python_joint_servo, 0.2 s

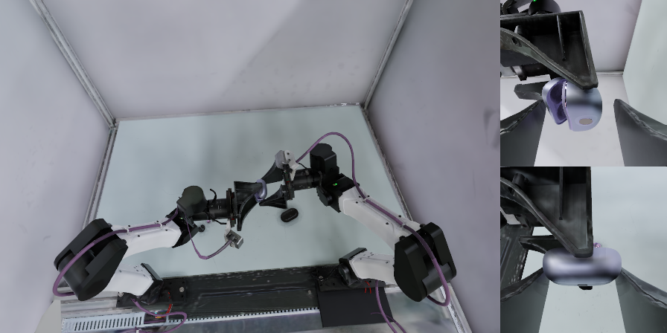R joints 24 68 41 7 -66 -17, 212 -47 227, -2 99 -14, 100 2 -2, 64. L joints -46 79 27 51 43 92, 206 -36 227, 2 -100 -1, 2 1 -100, 67. Camera -186 2 956, 56 -3 -83, -7 -100 -2
right.servo_j([0.423, 1.183, 0.708, 0.127, -1.152, -0.300])
right.gripper.move(0.064)
left.servo_j([-0.800, 1.382, 0.464, 0.897, 0.754, 1.603])
left.gripper.move(0.067)

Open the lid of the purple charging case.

right.servo_j([0.424, 1.184, 0.710, 0.131, -1.143, -0.303])
right.gripper.move(0.023)
left.servo_j([-0.818, 1.402, 0.497, 0.852, 0.739, 1.599])
left.gripper.move(0.066)
